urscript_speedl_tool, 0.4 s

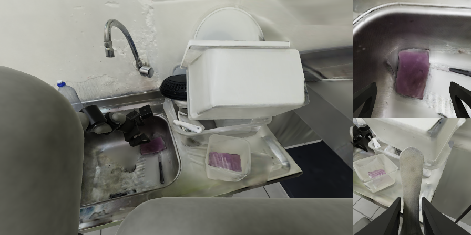R 424 334 203, -61 32 73, 77 0 64, 25. L -132 563 449, 51 81 30, 38 10 -92, 85. Base. Camera 576, 0 73 69, 100 0 0

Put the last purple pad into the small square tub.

speedl(in_tool([0.000, 0.000, 0.000, 0.00, 0.00, 0.00]), a=5) # right
rq_move(255) # right
speedl(in_tool([-0.068, -0.014, 0.163, -0.01, -0.32, -0.03]), a=5) # left
rq_move(10) # left
set_base([0.000, 0.000, 0.000])
